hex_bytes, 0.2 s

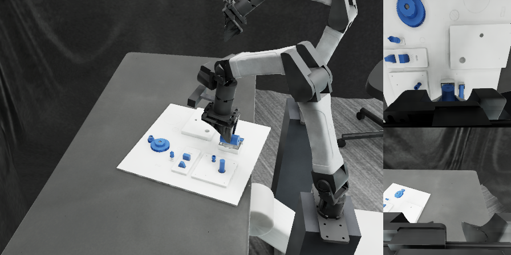R 130 600 1353, -74 67 5, 10 4 99, 74. L 122 775 970, -11 99 3, 40 2 92, 30. Camera 829, 0 61 80, 100 0 0

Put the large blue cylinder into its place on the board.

8008008008008008000007FB80081A8057F4801FFF
